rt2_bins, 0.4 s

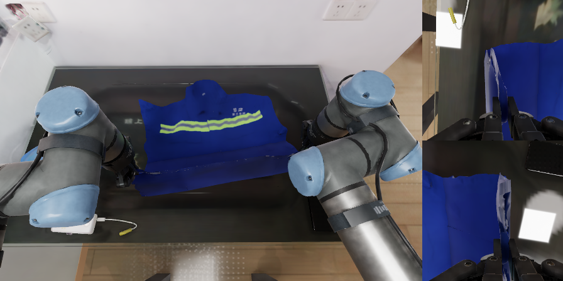R 482 -290 287, 1 0 -100, -98 -18 -1, 9. L 408 206 338, 0 0 -100, 99 13 0, 9. Camera 229 -2 920, 42 0 -91, -1 -100 0

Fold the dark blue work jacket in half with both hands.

0 141 129 132 130 128 126 254 144 130 133 128 128 128 254
